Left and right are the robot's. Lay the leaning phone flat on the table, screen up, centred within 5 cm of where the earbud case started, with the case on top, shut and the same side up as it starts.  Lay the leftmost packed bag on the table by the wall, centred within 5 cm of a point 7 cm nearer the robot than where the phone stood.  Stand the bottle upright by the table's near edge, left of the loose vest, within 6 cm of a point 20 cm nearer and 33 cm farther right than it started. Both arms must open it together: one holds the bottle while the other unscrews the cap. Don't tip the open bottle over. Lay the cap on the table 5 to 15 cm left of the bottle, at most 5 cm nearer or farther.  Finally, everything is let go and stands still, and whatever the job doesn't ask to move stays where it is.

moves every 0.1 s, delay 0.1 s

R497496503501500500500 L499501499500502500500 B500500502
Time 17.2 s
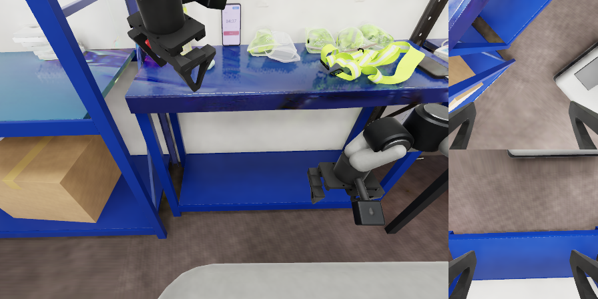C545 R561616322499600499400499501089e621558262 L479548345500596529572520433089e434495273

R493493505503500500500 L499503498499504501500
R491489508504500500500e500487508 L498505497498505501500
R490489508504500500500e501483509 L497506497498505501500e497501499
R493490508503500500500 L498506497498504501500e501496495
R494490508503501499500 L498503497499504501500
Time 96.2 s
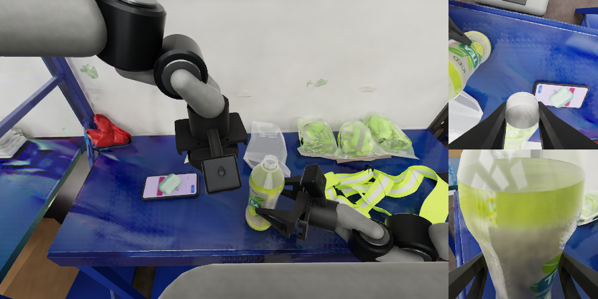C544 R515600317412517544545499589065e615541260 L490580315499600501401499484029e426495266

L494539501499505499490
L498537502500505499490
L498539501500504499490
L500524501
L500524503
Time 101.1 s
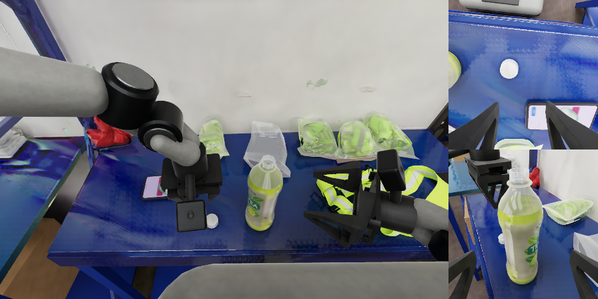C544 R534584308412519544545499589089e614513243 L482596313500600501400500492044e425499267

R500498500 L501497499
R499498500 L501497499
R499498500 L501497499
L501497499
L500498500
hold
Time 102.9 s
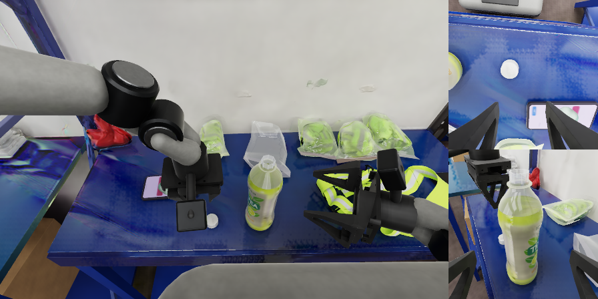C544 R534583308412518544545499589089e614513243 L483596313499600501400499493044e424499267

done
